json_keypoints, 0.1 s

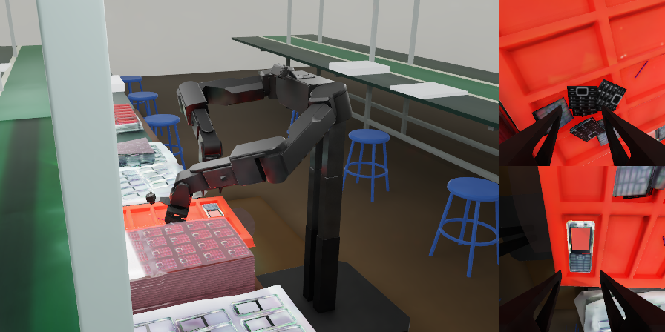R 480 8 84, 2 3 -100, 100 -6 1, 60. L 664 173 55, 18 -24 -95, -38 -91 16, 62. Base. Camera 1004 1657 812, -35 -87 -34, -93 38 0
{"right": {"points": [478.6, 4.0, 204.0, 440.4, 10.0, 83.5, 520.5, 5.3, 84.7]}, "left": {"points": [642.6, 202.0, 169.2, 648.6, 135.5, 61.4, 679.8, 210.1, 48.2]}, "base": [0.0, 0.0, 0.000]}

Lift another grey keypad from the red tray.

{"right": {"points": [480.3, 2.5, 206.3, 442.6, 8.6, 85.7, 522.4, 3.5, 87.1]}, "left": {"points": [642.3, 202.0, 169.0, 648.2, 135.2, 61.2, 679.7, 210.6, 48.0]}}
